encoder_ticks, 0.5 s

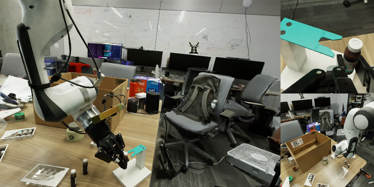R joints 13 34 -17 -132 -63 131 -25, 421 -192 81, -16 -77 -61, -98 20 1, 17. Camera 27 -302 449, 95 17 -27, 20 -97 9
2192,2430,1860,550,1332,3536,1766,17

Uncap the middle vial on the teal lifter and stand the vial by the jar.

2192,2444,1859,562,1322,3536,1780,0
